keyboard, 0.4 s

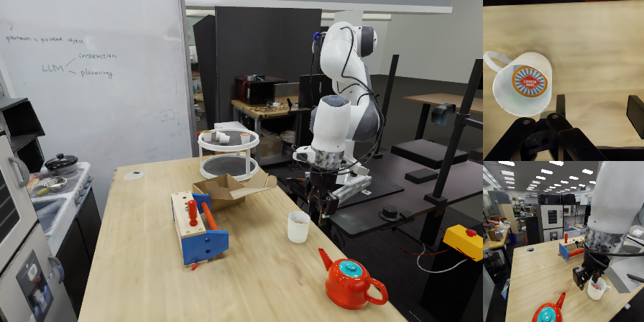R 226 469 682, -3 100 -2, 28 -1 -96, 61. Camera 610, 0 39 92, 100 0 0

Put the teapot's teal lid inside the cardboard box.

> d34 r10 s87 q8 x7
